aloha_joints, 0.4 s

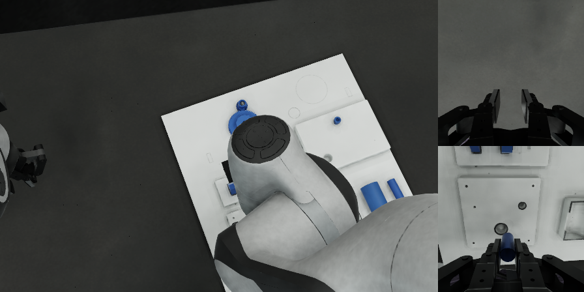R joints 11 -3 17 -158 0 142 -28, 299 -95 85, -18 -11 -98, 19 -98 8, 15. L joints 14 -10 -9 -148 -2 139 -48, 430 290 181, 0 0 -100, 18 -98 0, 26. Camera 157 26 1007, 31 -6 -95, -18 -98 0
[0.249, -0.172, -0.159, -2.588, -0.040, 2.418, -0.841, 0.30, 0.193, -0.054, 0.292, -2.753, 0.008, 2.484, -0.485, 0.18]

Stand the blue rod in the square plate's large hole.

[0.249, -0.172, -0.159, -2.588, -0.040, 2.418, -0.841, 0.31, 0.187, -0.047, 0.300, -2.760, 0.025, 2.496, -0.496, 0.00]
